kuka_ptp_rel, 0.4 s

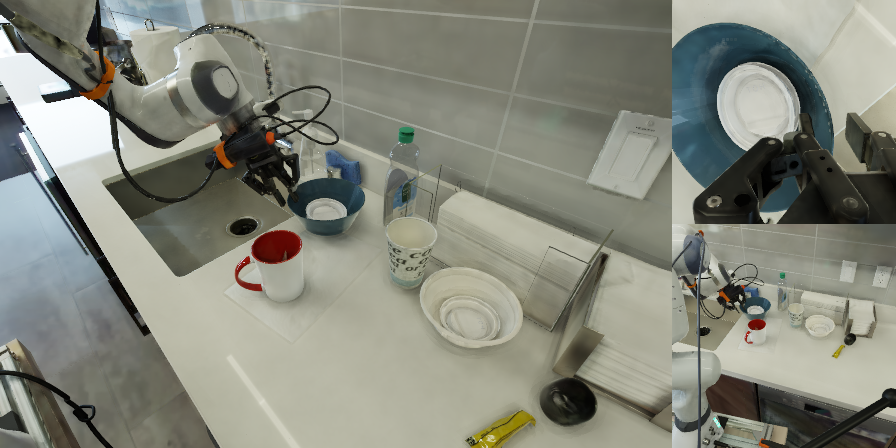R joints 19 22 -10 -118 -32 144 2, 622 56 71, 20 -33 -92, -53 75 -39, 32. Camera 221 -464 497, 57 54 -62, 66 -75 -4

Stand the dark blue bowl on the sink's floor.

PTP_REL {A1 0.03, A2 -0.03, A3 -0.01, A4 0.05, A5 0.07, A6 -0.10, A7 -0.07}
GRIP(31.8)
